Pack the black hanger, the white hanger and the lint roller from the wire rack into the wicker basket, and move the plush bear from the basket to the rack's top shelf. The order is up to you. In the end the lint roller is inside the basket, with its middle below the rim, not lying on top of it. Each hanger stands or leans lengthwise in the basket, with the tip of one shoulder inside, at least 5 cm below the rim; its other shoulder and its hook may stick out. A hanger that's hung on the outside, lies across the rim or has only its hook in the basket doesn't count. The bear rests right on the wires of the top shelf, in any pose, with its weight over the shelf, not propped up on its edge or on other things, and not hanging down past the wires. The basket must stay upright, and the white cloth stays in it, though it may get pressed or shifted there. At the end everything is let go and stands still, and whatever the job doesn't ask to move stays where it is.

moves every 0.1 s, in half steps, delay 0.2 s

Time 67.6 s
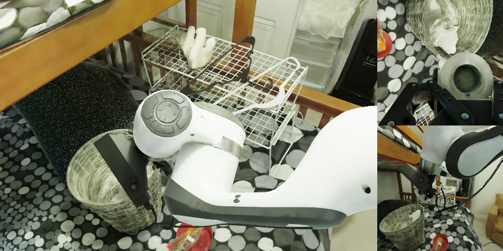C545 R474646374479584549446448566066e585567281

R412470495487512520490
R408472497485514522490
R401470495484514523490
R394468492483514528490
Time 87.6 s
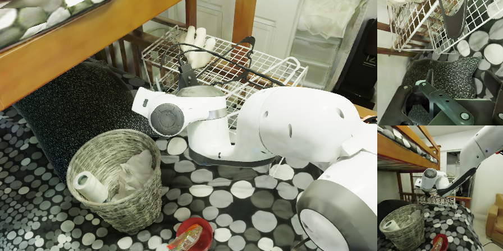C545 R483662442494556582540577450080e560586309

R536508582512480475500
R520510570509484481500
R510510569507488490500
R501510564505492494500
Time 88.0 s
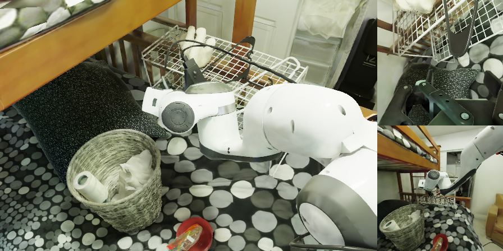C545 R491662449495554584552574457080e561587311

R497508562504494496500
R495508553506494497500
R493508548504496498500
R492508544
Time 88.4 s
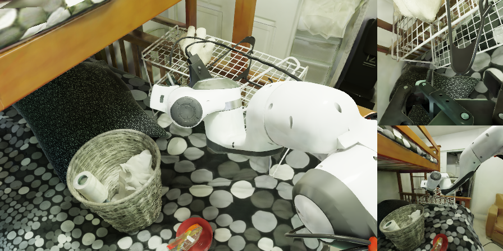C545 R494662454494553585554573458080e561589314

R492508544
R493508543
R493510543
R493510543
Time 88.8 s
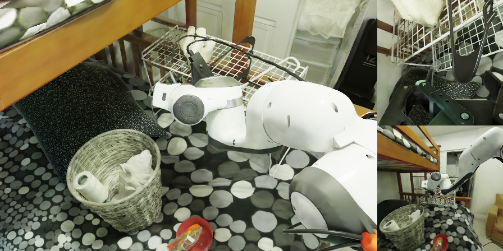C545 R495662457495552585555573459080e561591316

R493510540
R490510534
R487508529
R483508525
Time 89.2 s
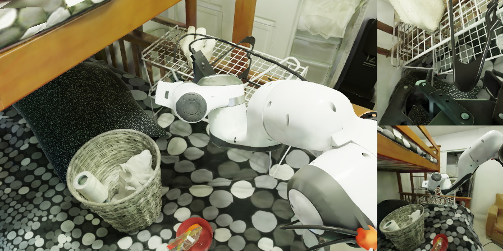C545 R497663460495551586555573460080e561592318

R482508522
R482508522
R484510520
R485508519
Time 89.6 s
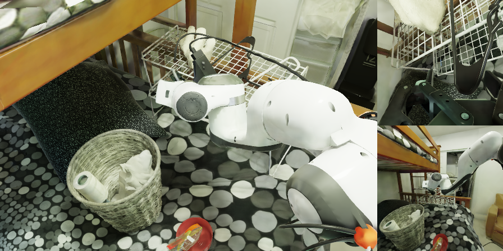C545 R497663461495551586555573460080e561593319

R489506515
R493502510
R497498503
hold
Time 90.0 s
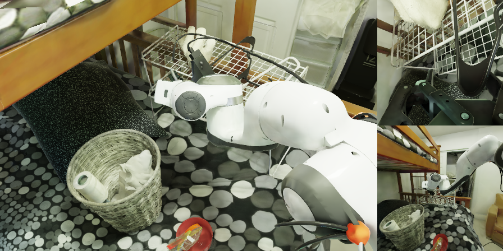C545 R495664463493551585555573460080e560595320

R501496496
R503498497
R504498496
R504500496
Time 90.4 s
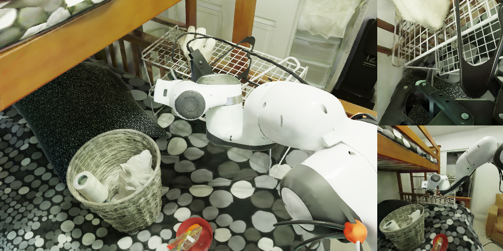C545 R495664464493551586555573461080e560596321

R504500496
R504500496
R504500496
R504500496
R504500496
R504500496
R504500496
R504500496
R504500496
R503498497
R503498497500500500460
R501498499500500500460
R500500497500500500460
R499500499500498500460
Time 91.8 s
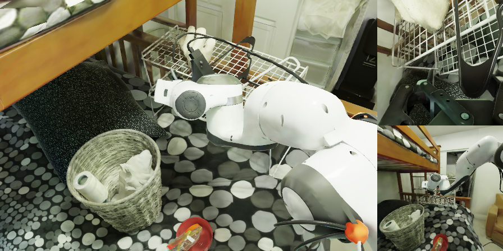C545 R495664463493551586555573460067e561595321

R499500499500498500460
R499500501500500500460
R499498501500500500464
R499498501500500500474
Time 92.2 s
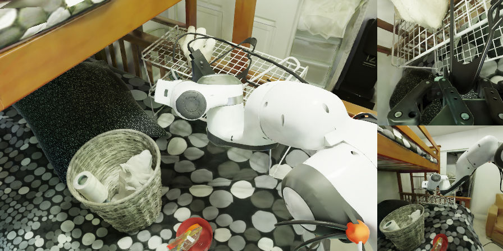C545 R495664463493552585555573460027e561595320

R499500501500500500484
R501502501500500500493
R501508501499500499493
R501508501499500499493
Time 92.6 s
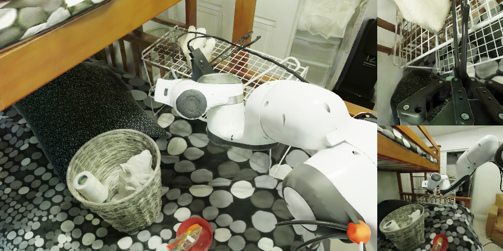C545 R495663463492551586555574461007e561595320

R501508501
R501508501
R501508501
R501508501
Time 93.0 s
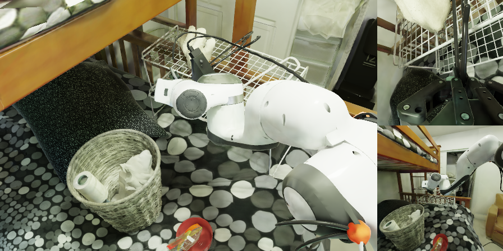C545 R495663463492551586556573461007e561595320

R501508501
R501506501
R501506501
R501506501
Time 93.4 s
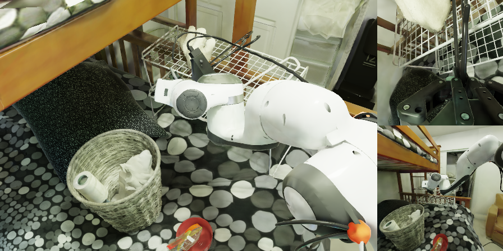C545 R495663463492551585556573461007e561594320

R501506501
R501506501
R501506501
R501506501
R501490501501502499493
R503472500503502497493
R508442480506502497493
R514414461506504497493
R500384435505508510493
R482366413502510521493
R465360397499514534494
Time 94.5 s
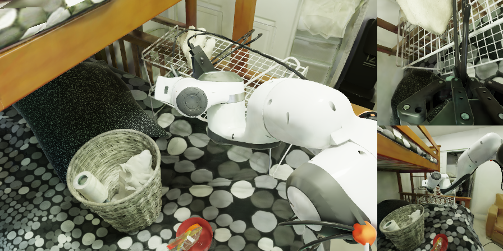C545 R495657461493550586555574461007e563591317

R457362390495518544493
R456368389492520550493
R456372391492520553494
R459376397492522553493
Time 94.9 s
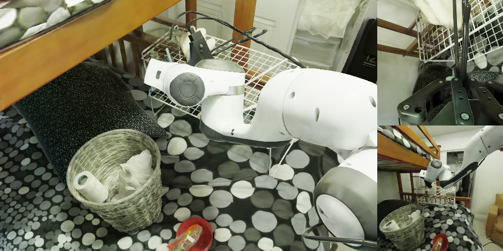C545 R487637448488550586538582458007e567582308

R461378404494522554493
R464380409494522554494
R464380415494520554494
R469384422492520556494
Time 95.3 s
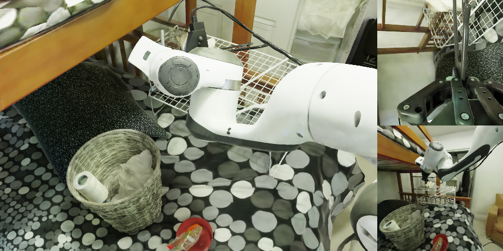C545 R479620434482549585512587452007e572575299

R470384426492520556494
R473386432492520556494
R473388437492520556494
R475390442492520556494
